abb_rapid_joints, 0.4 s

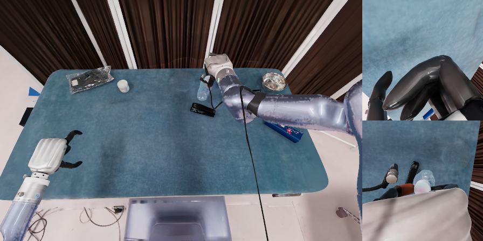R joints 89 -73 11 -76 20 46 -66, 602 -130 226, 15 20 -97, 99 4 16, 30, tips 2 94 118, -10 121 148, -15 76 83, -32 81 78, -49 78 72. L joints -17 -71 2 -96 79 85 15, 350 358 149, 40 -44 -80, 89 -2 46, 95, tips 10 70 139, 22 153 144, 24 81 83, 41 86 74, 58 82 68. Camera 146 -1 725, 48 -2 -88, -3 -100 1
T_ROB_R: MoveAbsJ [88.8,-73.5,10.9,-76.4,20.0,45.7,-65.9], vmax, fine, tool0;
T_ROB_R: g_MoveTo 30.0;
T_ROB_R: Set_thumb [1.9,93.7,118.0];
T_ROB_R: Set_index [-10.0,120.7,147.9];
T_ROB_R: Set_middle [-14.9,75.8,83.0];
T_ROB_R: Set_ring [-31.9,81.0,77.7];
T_ROB_R: Set_little [-48.7,78.2,72.1];
T_ROB_L: MoveAbsJ [-16.6,-70.5,2.0,-96.0,79.0,84.6,15.1], vmax, fine, tool0;
T_ROB_L: g_MoveTo 95.0;
T_ROB_L: Set_thumb [9.8,70.4,138.7];
T_ROB_L: Set_index [21.7,153.1,143.6];
T_ROB_L: Set_middle [24.4,81.2,83.0];
T_ROB_L: Set_ring [40.6,86.0,73.9];
T_ROB_L: Set_little [58.2,81.9,68.0];

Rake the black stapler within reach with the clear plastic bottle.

T_ROB_R: MoveAbsJ [95.3,-82.8,13.3,-77.9,20.8,61.8,-63.8], vmax, fine, tool0;
T_ROB_R: g_MoveTo 0.0;
T_ROB_R: Set_thumb [1.9,93.5,118.2];
T_ROB_R: Set_index [-10.0,120.5,147.9];
